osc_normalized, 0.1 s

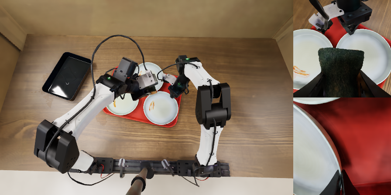R 357 -136 24, -25 24 -94, 68 -64 -35, 3. L 336 -1 166, 22 -58 -78, -93 -37 1, 40. Camera 50 -14 874, 33 2 -94, 3 -100 -1

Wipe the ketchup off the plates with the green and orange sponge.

[0.007, 0.008, 0.075, 0.006, 0.001, -0.022, 1.00, -0.003, 0.002, -0.002, 0.003, 0.001, 0.050, 1.00]
